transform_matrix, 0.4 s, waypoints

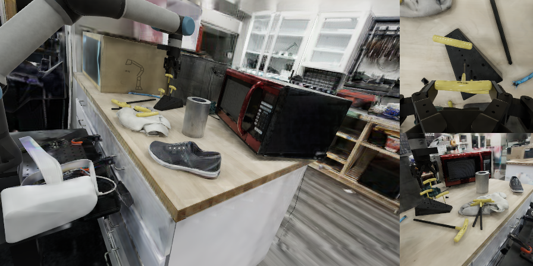R 717 331 182, 0 -2 -100, -5 100 -2, 76. Camera 136 -660 325, 62 69 -37, 78 -60 19
matrix: -0.999 -0.050 -0.003 0.717 -0.050 0.999 -0.023 0.331 0.004 -0.023 -1.000 0.182; gripper: 0.076

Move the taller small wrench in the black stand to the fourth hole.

matrix: -0.998 -0.069 0.013 0.722 -0.069 0.997 -0.017 0.335 -0.012 -0.018 -1.000 0.173; gripper: 0.036
